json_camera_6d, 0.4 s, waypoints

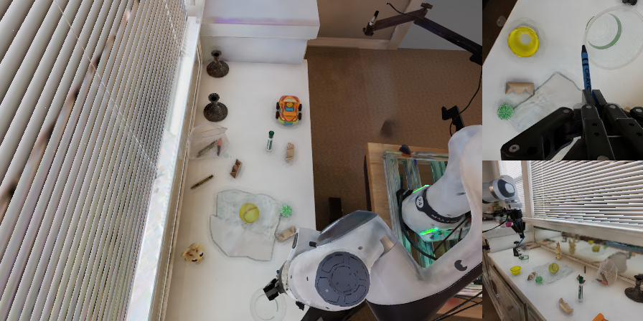R 97 276 726, -11 35 93, -84 46 -27, 6. Camera 989, 0 -45 -89
{"arm": {"position": [0.097, 0.276, 0.726], "rotation": [0.526, 0.815, -0.242, -0.843, 0.462, -0.275], "gripper": 0.006}}

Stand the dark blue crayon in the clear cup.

{"arm": {"position": [0.069, 0.311, 0.716], "rotation": [0.542, 0.835, -0.094, -0.822, 0.503, -0.268], "gripper": 0.000}}
